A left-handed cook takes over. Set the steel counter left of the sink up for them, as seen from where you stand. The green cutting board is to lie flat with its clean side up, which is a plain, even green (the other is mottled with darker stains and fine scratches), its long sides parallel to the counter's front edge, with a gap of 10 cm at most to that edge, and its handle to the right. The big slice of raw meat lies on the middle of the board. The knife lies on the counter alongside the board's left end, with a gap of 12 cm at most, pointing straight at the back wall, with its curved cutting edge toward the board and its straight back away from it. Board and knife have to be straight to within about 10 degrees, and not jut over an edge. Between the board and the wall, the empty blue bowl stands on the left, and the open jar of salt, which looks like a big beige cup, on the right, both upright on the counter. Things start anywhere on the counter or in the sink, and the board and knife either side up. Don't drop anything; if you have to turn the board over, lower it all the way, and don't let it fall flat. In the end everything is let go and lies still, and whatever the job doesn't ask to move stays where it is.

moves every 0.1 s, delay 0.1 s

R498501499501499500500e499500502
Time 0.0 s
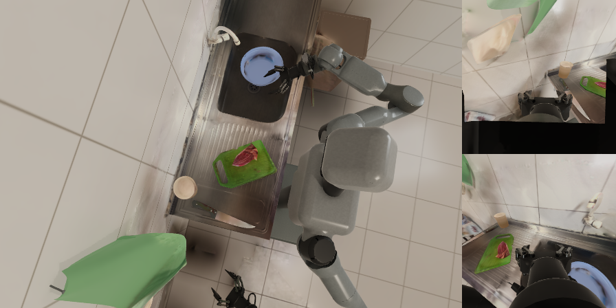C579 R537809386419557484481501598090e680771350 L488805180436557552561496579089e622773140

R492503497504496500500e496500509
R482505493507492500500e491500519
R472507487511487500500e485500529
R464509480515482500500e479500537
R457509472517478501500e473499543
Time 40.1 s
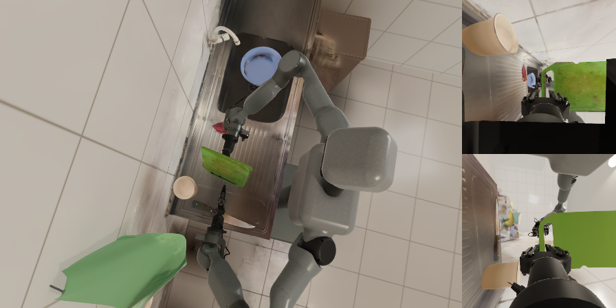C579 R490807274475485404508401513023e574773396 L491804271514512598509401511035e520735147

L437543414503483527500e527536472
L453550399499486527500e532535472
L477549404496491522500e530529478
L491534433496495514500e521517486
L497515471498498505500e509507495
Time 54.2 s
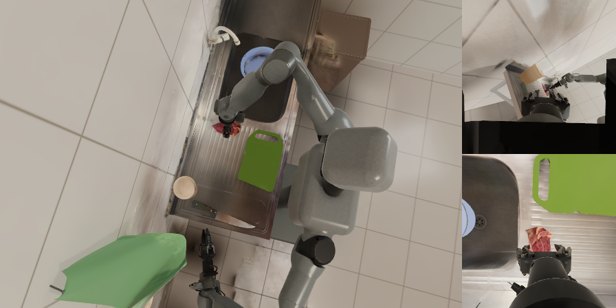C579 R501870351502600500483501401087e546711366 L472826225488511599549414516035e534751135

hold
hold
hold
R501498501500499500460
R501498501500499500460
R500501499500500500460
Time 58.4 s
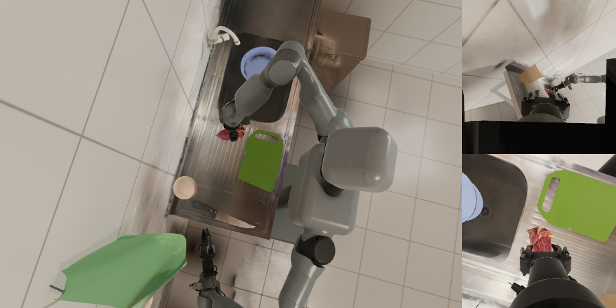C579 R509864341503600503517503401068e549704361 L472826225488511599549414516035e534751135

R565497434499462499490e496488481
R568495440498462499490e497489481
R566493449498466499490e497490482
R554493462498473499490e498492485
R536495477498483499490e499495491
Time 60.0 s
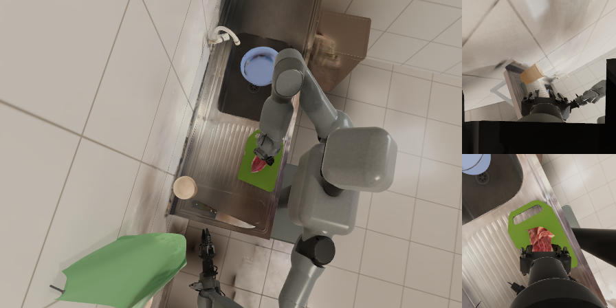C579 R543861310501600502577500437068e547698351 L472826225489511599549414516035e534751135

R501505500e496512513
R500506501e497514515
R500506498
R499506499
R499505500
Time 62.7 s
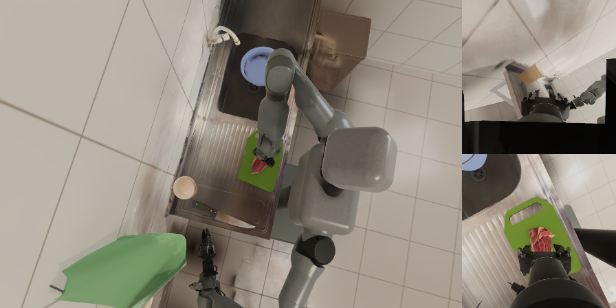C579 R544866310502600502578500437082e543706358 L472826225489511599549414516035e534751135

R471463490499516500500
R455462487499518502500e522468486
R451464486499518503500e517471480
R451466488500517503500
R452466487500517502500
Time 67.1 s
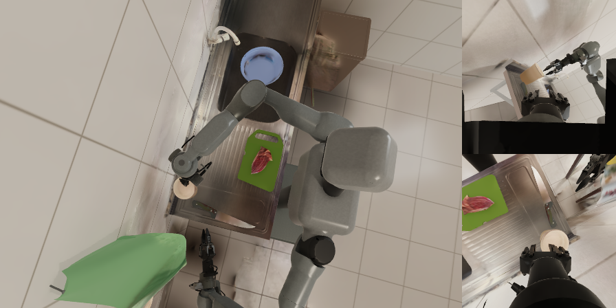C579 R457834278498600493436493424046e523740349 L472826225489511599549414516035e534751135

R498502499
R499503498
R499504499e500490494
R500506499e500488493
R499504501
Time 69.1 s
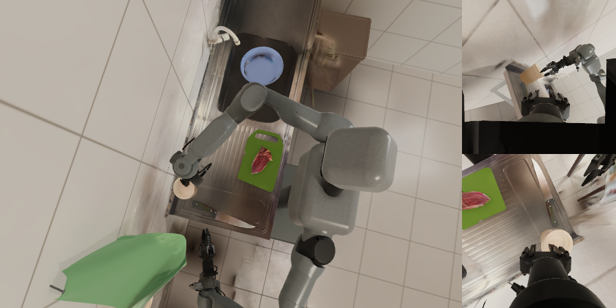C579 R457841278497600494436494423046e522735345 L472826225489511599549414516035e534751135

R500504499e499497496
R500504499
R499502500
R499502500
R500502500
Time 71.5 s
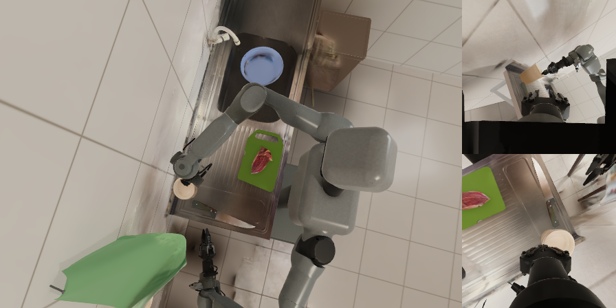C579 R457842278498600494436494423004e523734345 L472826225489511599549414516035e534751135

R514471502500511500497
R520470503500513500496
R522472504500513501497
R525474504500513501496
R525474504500513500496
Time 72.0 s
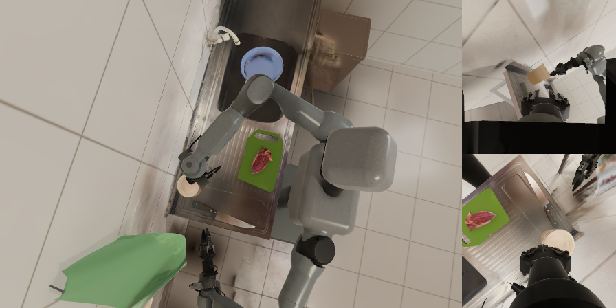C579 R466831279497600495421495438004e527727350 L472826225489511599549414516035e534751135

R525474504500513500496e517473509
R524475504500513501496e518470507
R523475506501513501496
R523475507501514501496
R513484503501508501496
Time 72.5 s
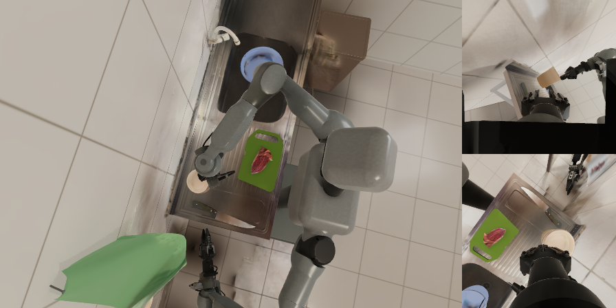C579 R480821280497600496408496460004e534716354 L472826225489511599549414516035e534751135

R502492500e507488499
R497497501e503492497
R497497502
R497498501
R497498501
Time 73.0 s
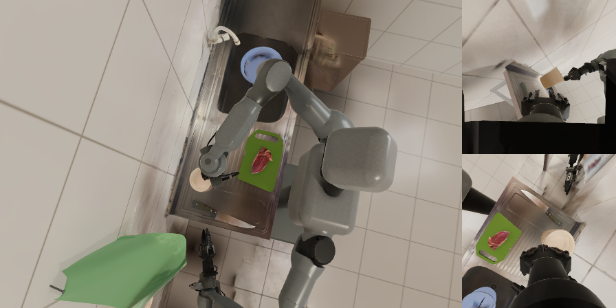C579 R483818280497600497407496464004e537713355 L472826225489511599549414516035e534751135

R498498500
R498498501
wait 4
R499501506e502502506
R498502523500502501496e508505518
R499506546500505501496e518510535
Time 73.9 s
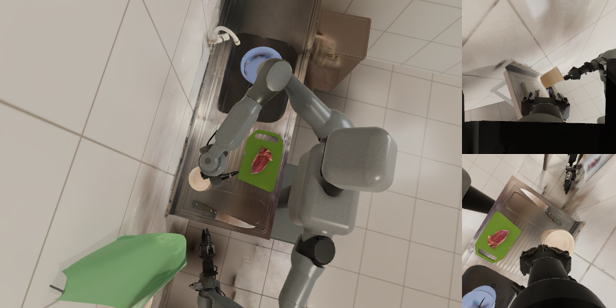C579 R481817282496600497407495464004e538713357 L472826225489511599549414516035e534751135

R504511567500508500496e528516549
R511516581499510499496e538522557
R519521588499512499496e548527561
R529526589499513499496e556532559
R538529583499512498496e562535554
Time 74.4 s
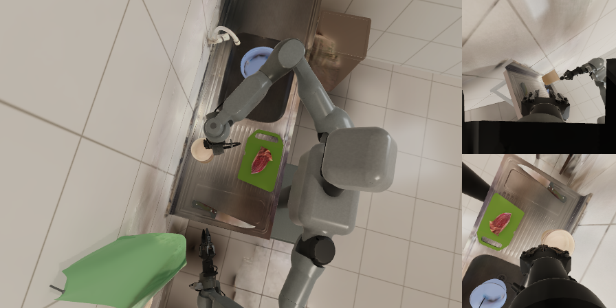C579 R484823318493600499403493477004e554722379 L472826225489511599549414516035e534751135

R544530572498511498496e564536545
R545530560498510498496e562534536
R543527546498509498496e555531526
R536521531498507498496e544524517
R524513516498504499496e528515509
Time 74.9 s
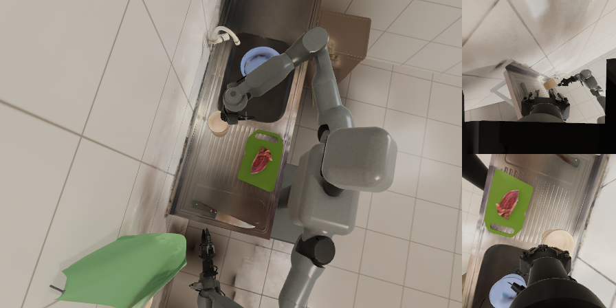C579 R502836349495600499400495494004e581736398 L472826225489511599549414516035e534751135

R512507505e512507504
R504503499
R501500498
R501500497
R501500497
R501500497
hold
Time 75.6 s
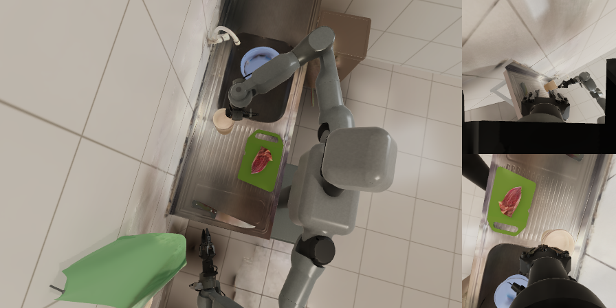C579 R507838352496600498400496497004e588740400 L472826225489511599549414516035e534751135

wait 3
R500502500
R500504500
R501506499
R501506499e496490497
R502507500e495488497
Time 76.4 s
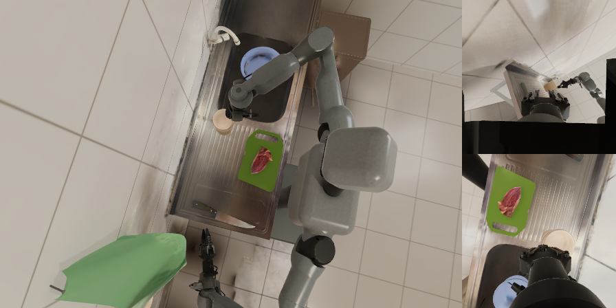C579 R506840351495600498400495497004e587740400 L472826225489511599549414516035e534751135

R501503502
R500502501
R500502500
R500503500e496492497
R501504500e496490497
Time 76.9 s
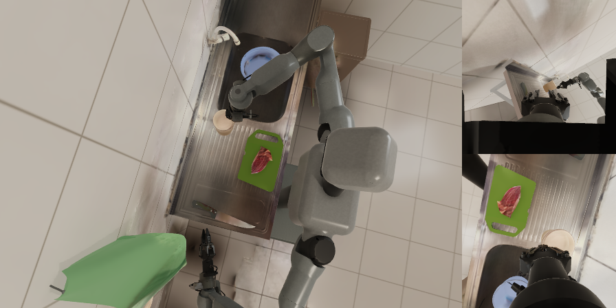C579 R507841351495600498400495496004e587737399 L472826225489511599549414516035e534751135

R501502502
R500502502
R500503501
R500503500
R501504500e496492497
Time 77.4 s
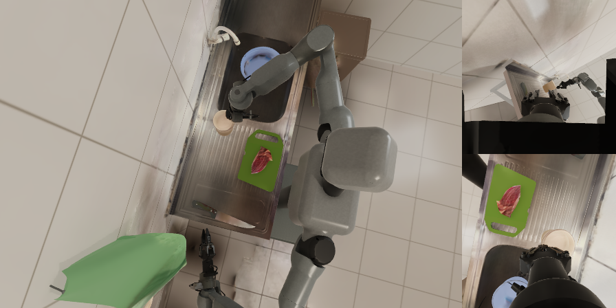C579 R506842351495600498400495496004e586734398 L472826225489511599549414516035e534751135

R501504501e496491497
R500500500
hold
hold
hold
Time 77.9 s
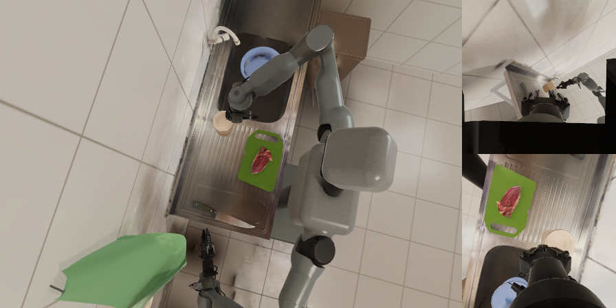C579 R506843350495600498400495496004e585732397 L472826225489511599549414516035e534751135

hold
R500500501500500500528
R500500501500500500528
R501501500500500500523
R502502500500500500507
R502502500
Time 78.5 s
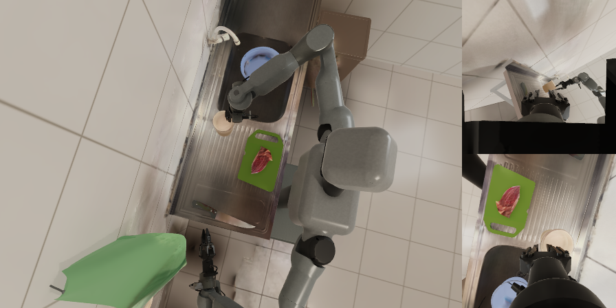C579 R506842351495600498400495496031e585732397 L472826225489511599549414516035e534751135

R503502500
R502502500
R501501500
R501488500
R501474500
R504469500499506505500
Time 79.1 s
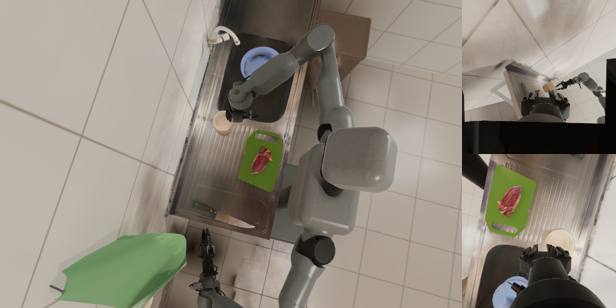C579 R507840351496600498400496496032e587732398 L472826225489511599549414516035e534751135

R508472501498512511500
R508484500498508508500e532506505
R503493499499502503500e512498500
R499497501
R499498499
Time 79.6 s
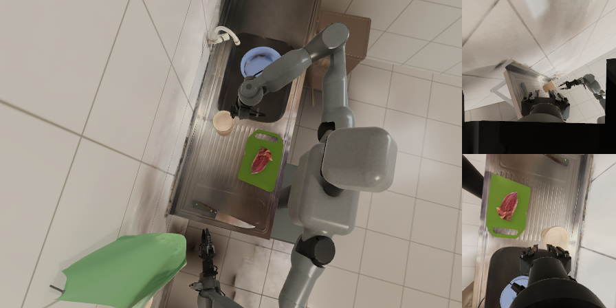C579 R509832352487599498401487507032e597733399 L472826225489511599549414516035e534751135

hold
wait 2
R500500500499501501500e503504501
R499500501497502503500e513517505
R498501505494503506500e526533508
R501502511492506508500e540546507
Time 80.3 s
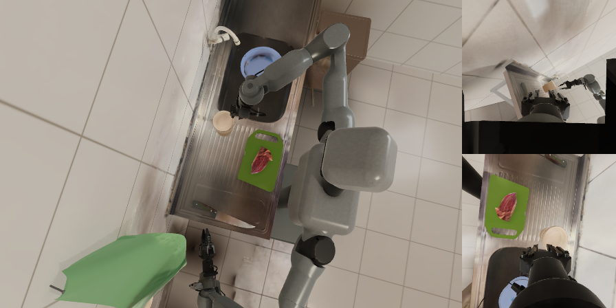C579 R508831352483599496402484508032e601737400 L472826225489511599549414516035e534751135

R506503521492509510500e553554503
R512502533494512511500e563557495
R520502545496516510500e569555486
R529503554498518509500e571548477
R536503557500518507500e569539471
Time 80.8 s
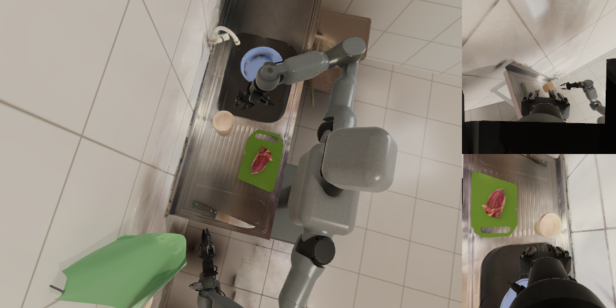C579 R510830367465594494409468527032e626760398 L472826225489511599549414516035e534751135

R540503554502518505500e560528469
R537503544503515503500e547519472
R527503528502509501500e530510480
R513502512501504500500e514504490
R505502503
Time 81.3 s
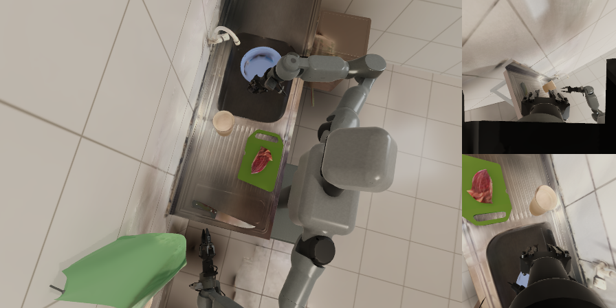C579 R524831388459591506420460544032e648772387 L472826225489511599549414516035e534751135

R502501500
R502501501
R502501501
R501501501
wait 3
L499501503e500500500
L497503509498499501500e496498502
L494504519496499501500e491494505
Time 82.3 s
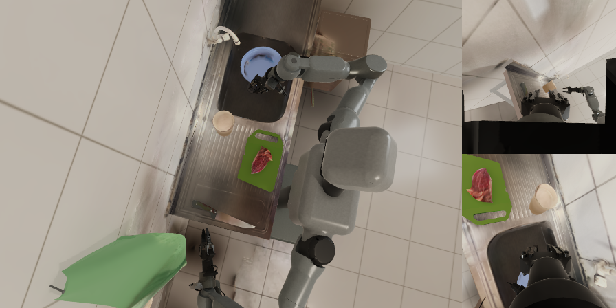C579 R525831389459591506420461545032e649772387 L471826226488512599549415517035e533750135

L493504530494500501500e485491509
L492506537493501501500e480489513
L493508541491500502500e477486516
L494511544489500502500e476483519
L497512545488500502500e475480522
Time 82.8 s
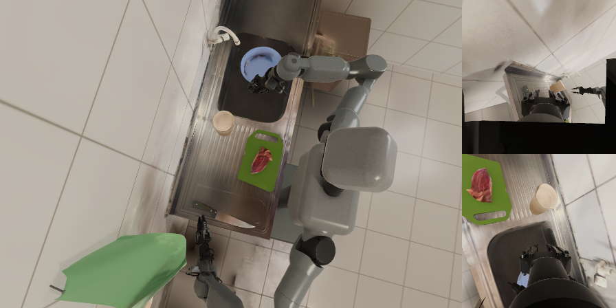C579 R525831389459591506420461545032e649772387 L466831242485526596551419530035e525745141

L499513543486499502500e476477524
L503515538485498502500e477474526
L506516532484497502500e479473529
L509519523482497502500e481471530
L511518515481497502500e484470531
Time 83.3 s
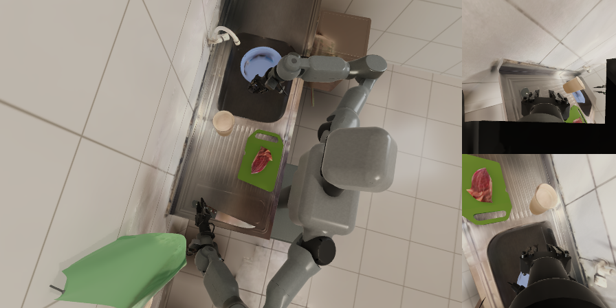C579 R525831389459591506420461545032e649772387 L464840261478550584552433554035e514733154

L512517506480496502500e487470532
L513516497480496503500e490471531
L513515489481496503500e493473530
L513513483481496503500e495475528
L511509479482496503500e497477526
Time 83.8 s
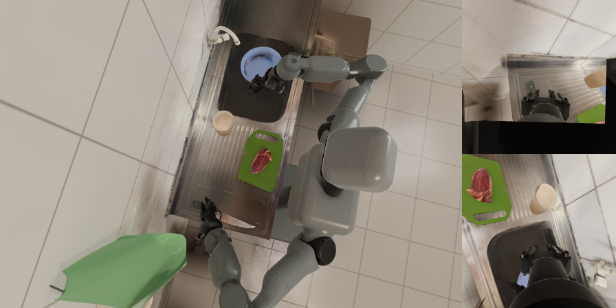C579 R525831389459591506420461545032e649772387 L468850260468575558549460578035e508719169

L510505479485496503500e499480523
L508504480488497503500e500484519
L507502484491498502500e500489514
L504501490494499501500e501493508
L502500496e500497503
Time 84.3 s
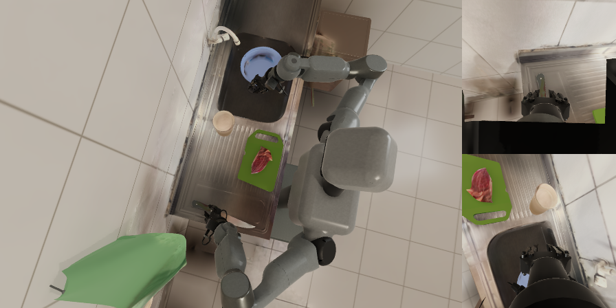C579 R525831389459591506420461545032e649772387 L471854250461584538545481587035e507711179

hold
hold
hold
hold
L501502499500500500515
L501503498500499500515
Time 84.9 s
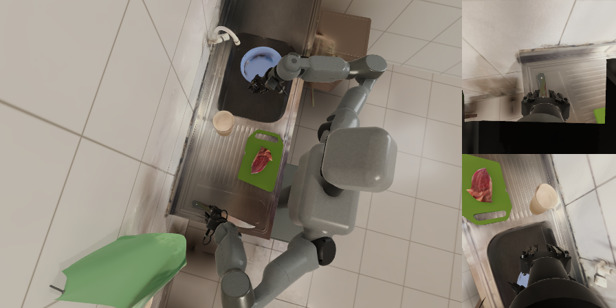C579 R525831389459591506420461545032e649772387 L471854250461584537545483587038e507710179

L501504498500499500510
L501504498
L501505497
L500504497
L500504498
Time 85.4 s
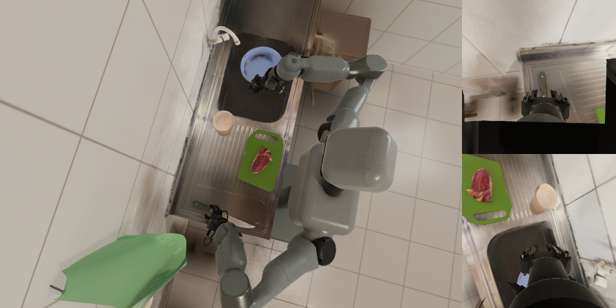C579 R525831389459591506420461545032e649772387 L472855249461584537545483588050e507711180

L499504500
L499505500
L498505500
L498504500
L498504501
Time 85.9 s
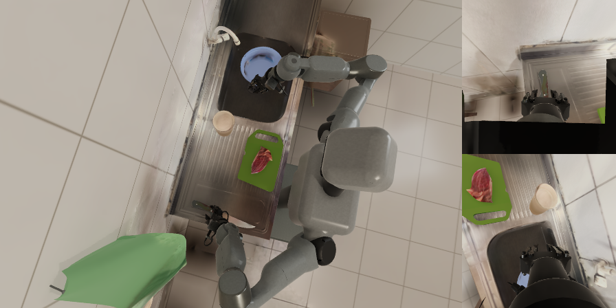C579 R525831389459591506420461545032e649772387 L472858248461585536544483588050e506713180

L498504501
L498504501
L498504501
L498503502
L498503501
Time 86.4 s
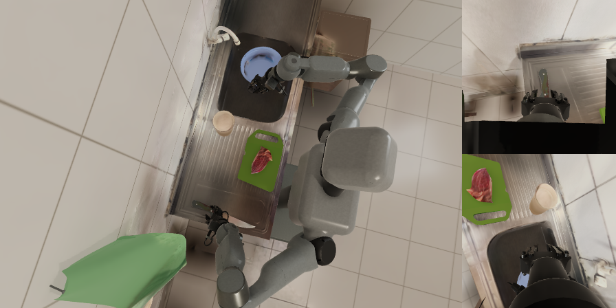C579 R525831389459591506420461545032e649772387 L472860248461584536544483588050e504715180

L497504501
L498504501
L498502502
L498500502
L498500501
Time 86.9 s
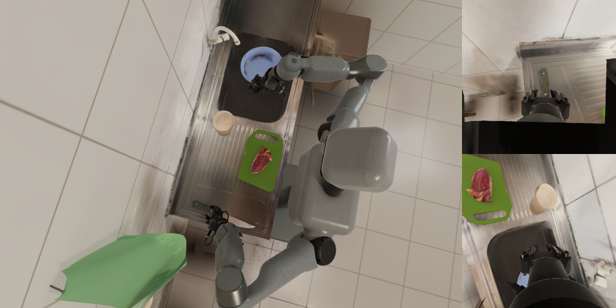C579 R525831389459591506420461545032e649772387 L472861248461584536544483588050e503716181

L498500501
L498500501
hold
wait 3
L500500500500500500460
L500500500500500499460
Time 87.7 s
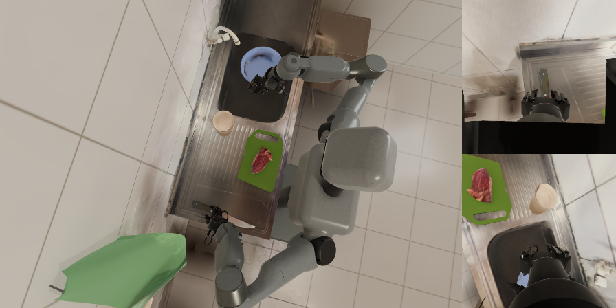C579 R525831389459591506420461545032e649772387 L472861249461584537544483588044e503716181

L500500500500500499462
L500500499500500500471
L500500499500500500471
L501500499500500500471
hold
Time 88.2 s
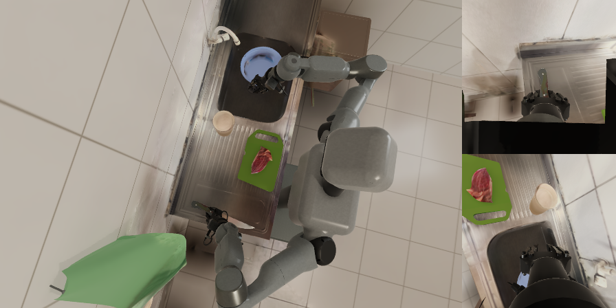C579 R525831389459591506420461545032e649772387 L471861249461584537545483588030e504716181

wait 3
L491485506502504499490
L483471513504509499490
L478471513505513502490
L487482509505516501490
L496491504504518500490
L497492504504518502490
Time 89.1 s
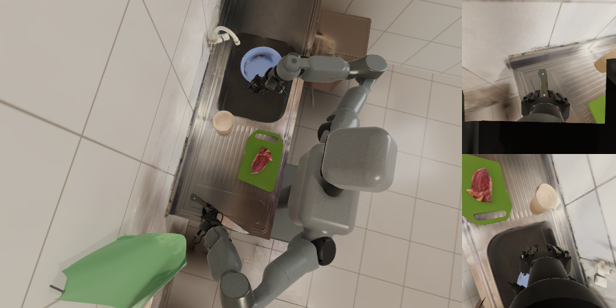C579 R525831389459591506420461545032e649772387 L470852254473582551563475574030e508711179

L501493503504518502490
L503493503503518502490
L504494502503518503490
L506494502503518503490
L508496501503518502490
